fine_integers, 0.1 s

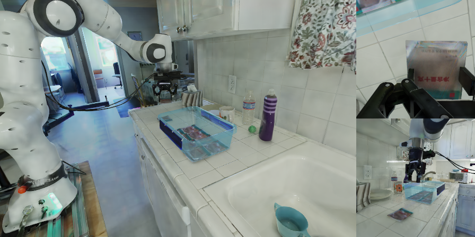R 596 174 154, 0 10 -99, -92 40 4, 65. Camera 156 -695 438, 47 79 -38, 84 -53 -7
59597,17434,15437,-16862,25816,1359,6467

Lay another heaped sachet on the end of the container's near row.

59072,14234,16150,-13422,27677,1662,5464
